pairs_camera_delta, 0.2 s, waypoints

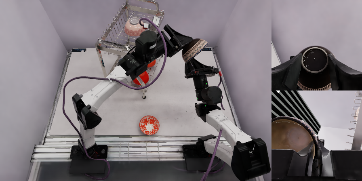R 234 -146 729, -18 -98 6, -37 13 92, 7. L 200 -198 677, 78 -56 29, 21 -21 -96, 53. Camera 969, -3 -51 -86

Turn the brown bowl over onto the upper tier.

R: position x=+0 y=+0 z=+0 rotation rx=-0.1 ry=+0.2 rz=-0.8 grip=+29 | L: position x=+0 y=+2 z=+1 rotation rx=-0.4 ry=-0.2 rz=+0.0 grip=-15
